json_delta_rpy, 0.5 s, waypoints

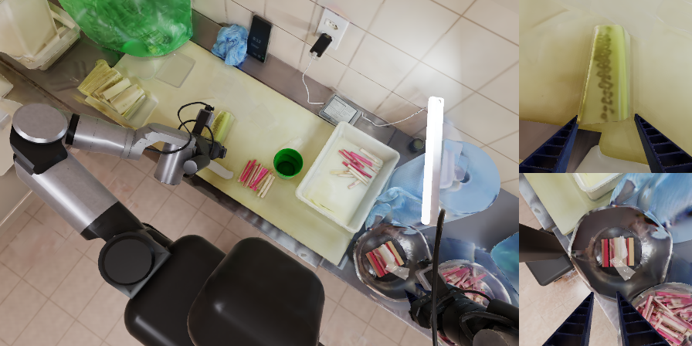R 265 -351 168, 17 29 -94, 87 -50 0, 31. L 329 331 36, 49 12 -86, 24 -97 0, 73. Camera 134 15 962, 21 14 -97, 55 -83 0

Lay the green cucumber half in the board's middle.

{"right": {"position": {"x": 0.1, "y": 0.0, "z": -0.1}, "rotation": {"roll": 0.0, "pitch": -0.1, "yaw": 0.0}, "grip": 0.31}, "left": {"position": {"x": -1.1, "y": -0.3, "z": 43.9}, "rotation": {"roll": 0.0, "pitch": 0.1, "yaw": 0.0}, "grip": 0.72}}
